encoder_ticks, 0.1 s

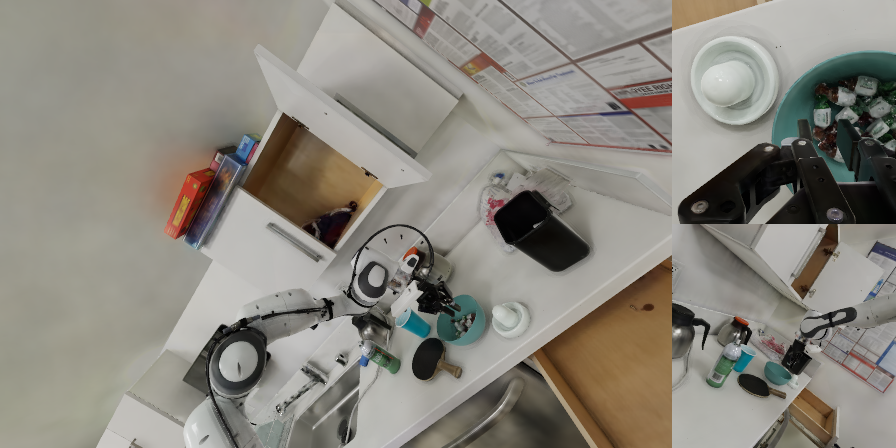R joints 13 26 -17 -107 -3 131 -14, 624 -61 114, -5 -18 -98, -23 96 -16, 25. Camera 106 -659 637, 66 74 -9, 38 -43 -82
2195,2345,1857,825,2008,3533,1884,25

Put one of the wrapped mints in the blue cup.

2186,2389,1867,823,2017,3586,1884,26
